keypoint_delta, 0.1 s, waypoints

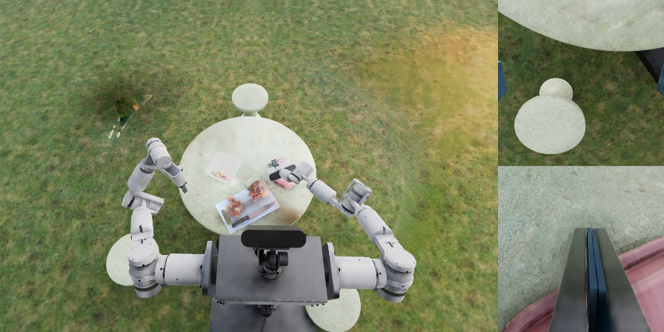R 100 1335 764, -30 70 65, 91 0 42, 0. L -364 1124 543, 4 100 -5, 75 -6 -66, 94. Camera 1355, -2 87 50, 100 2 0

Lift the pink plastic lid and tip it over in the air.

R508499494503502500504502500
